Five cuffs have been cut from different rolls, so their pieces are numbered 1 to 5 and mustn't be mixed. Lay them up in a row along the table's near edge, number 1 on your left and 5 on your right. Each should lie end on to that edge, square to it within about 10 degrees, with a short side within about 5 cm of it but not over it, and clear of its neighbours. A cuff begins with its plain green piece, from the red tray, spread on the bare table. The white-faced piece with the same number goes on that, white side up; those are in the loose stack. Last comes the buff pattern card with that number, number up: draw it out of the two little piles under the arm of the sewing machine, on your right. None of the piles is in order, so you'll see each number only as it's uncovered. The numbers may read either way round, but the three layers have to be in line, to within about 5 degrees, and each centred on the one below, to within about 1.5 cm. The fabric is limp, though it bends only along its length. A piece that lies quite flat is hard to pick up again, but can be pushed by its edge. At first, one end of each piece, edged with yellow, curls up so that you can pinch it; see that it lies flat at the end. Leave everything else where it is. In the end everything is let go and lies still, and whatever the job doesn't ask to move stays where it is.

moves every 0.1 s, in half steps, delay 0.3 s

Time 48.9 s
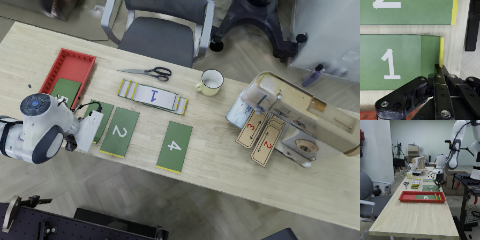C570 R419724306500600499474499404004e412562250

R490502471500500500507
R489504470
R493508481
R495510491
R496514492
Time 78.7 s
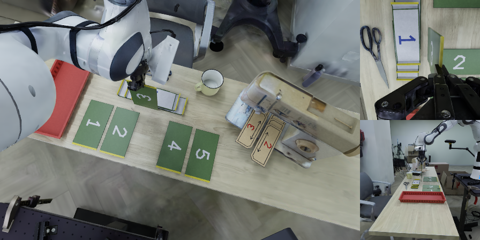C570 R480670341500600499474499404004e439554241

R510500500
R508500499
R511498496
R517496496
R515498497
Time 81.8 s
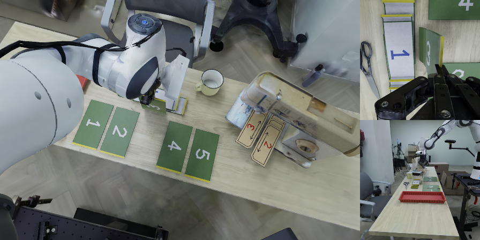C570 R487682335499600498473498404004e442557243

R504452508
R510438519503500497496
R515446528504500495496
R511478522
R502496507
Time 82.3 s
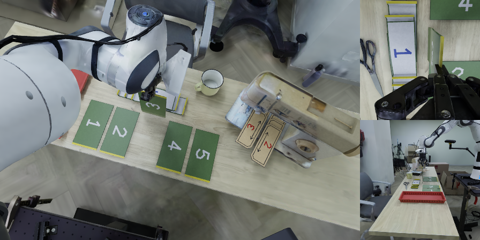C570 R488674338499600499473499404004e442556242

R501506498
hold
hold
hold
hold
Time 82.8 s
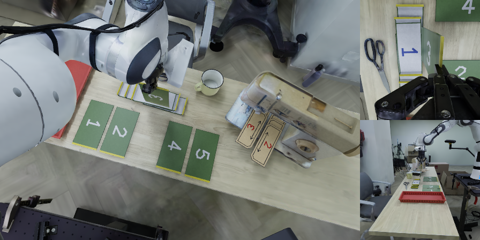C570 R490671340500600500473500404004e442556242

hold
hold
hold
hold
R500520500
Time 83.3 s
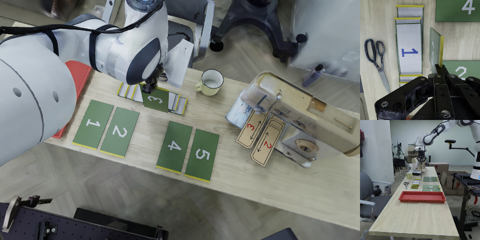C570 R490671340501600500473500404004e442556242

R498542499
R497554495
R493550489
R489532473
R485526459
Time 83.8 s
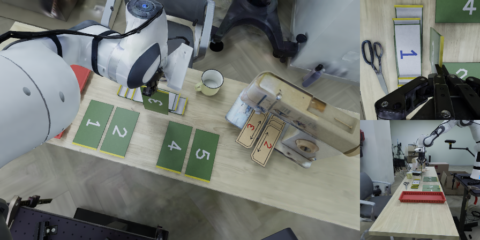C570 R490678339501600499473500404004e442557243

R481528445
R482532441
R482532443
R483534445
R483534445
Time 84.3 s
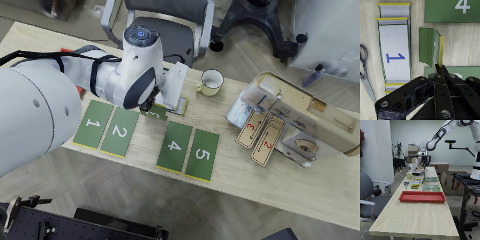C570 R486687328501600499473500404004e441555241

R483538445
R485540446
R485542449
R484542450
R484544453
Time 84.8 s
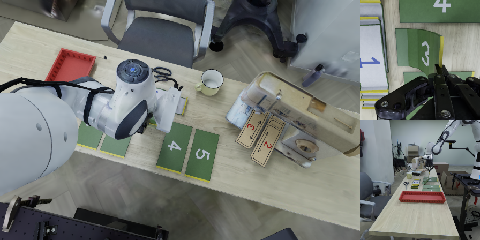C570 R482697314501600499473500404004e441553238

R486548454
R487552456
R489552460
R489552463
R490546471
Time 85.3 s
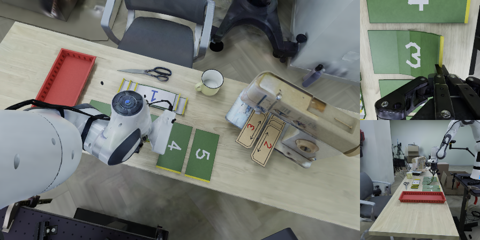C570 R479709300501600499473500404004e443555240

R492540478
R495532488
R496530489
R496526492
R496522492
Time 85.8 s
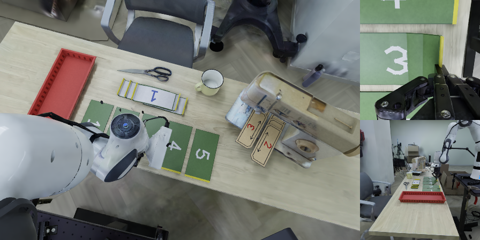C570 R477720293501600500473500404004e446559244

R498510496499500502518
R498502499499500502518
R496500486500500500516
R492502472500500500507
R490504468
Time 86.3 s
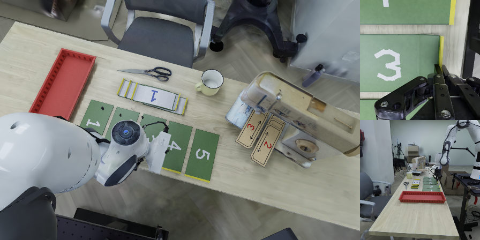C570 R476725291501600499473500404015e448562246

R493506481
R496510489
R496514492
R498512493
R497512495
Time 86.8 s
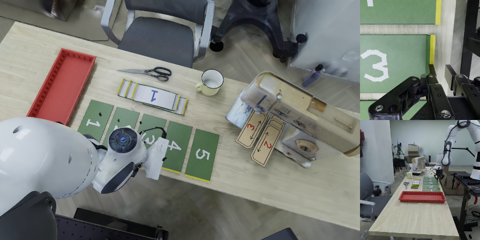C570 R475726285501600499473499404022e449562246

R498512496
R497514497
R499508502
hold
hold
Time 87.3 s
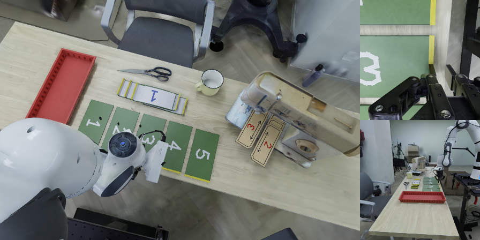C570 R474729284501600499473499404022e450563247

hold
hold
hold
hold
hold
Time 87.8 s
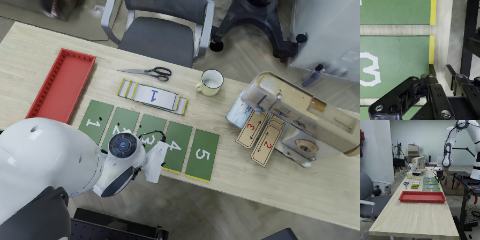C570 R474729284501600499473500404022e450564247

R497482513500508500500
R494460526500516500500
R490444549500526500500
R489442561499536502500
R489450569499538502500
R491452568498538499500
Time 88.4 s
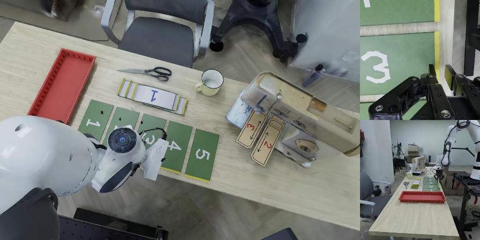C570 R473723290500600500462500407022e446561246

R490450565498538499500
R488450565498538499500
R491448568498538499500
R492448566498538499500
R491454560498536499500
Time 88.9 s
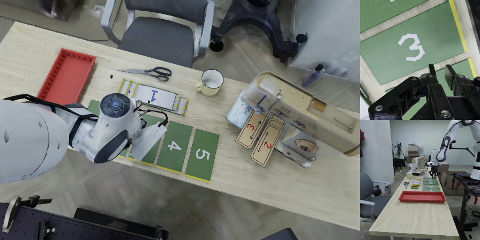C570 R470710308500600500432500427022e435557245

R494458555498532499500
R495466553498532499500
R493472559498532499500
R492480563498532499500
R492484566498534499500
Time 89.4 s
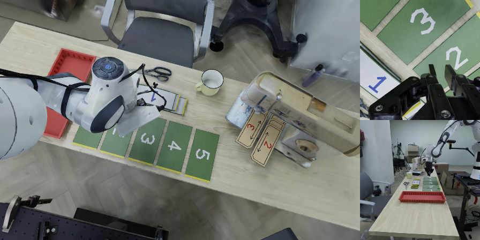C570 R467699325500600500412500453022e429557246

R494490567500534500500
R494494567500532500500
R494498567500530500500
R491498568498530499500
R491496568498532499500
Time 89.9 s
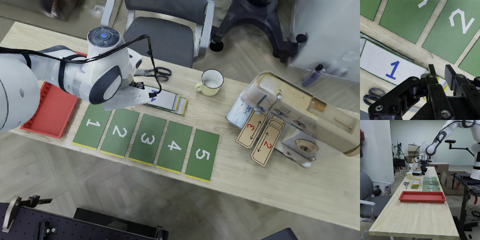C570 R465696340500600500402500480022e426562251

R494496560498528499500
R498496540498518499500
R500496531500516500500
R499496530500516500500
R499496530498514499500
